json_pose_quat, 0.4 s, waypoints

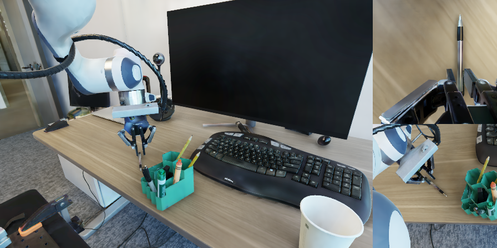R 622 201 31, -10 -15 -98, -80 59 -1, 20. Camera 258 -332 388, 70 60 -38, 64 -77 -4
{"arm": {"position": [0.622, 0.201, 0.031], "rotation": [0.079, 0.448, -0.889, 0.043], "gripper": 0.020}}

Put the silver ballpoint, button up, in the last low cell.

{"arm": {"position": [0.611, 0.193, 0.025], "rotation": [0.081, 0.451, -0.888, 0.037]}}
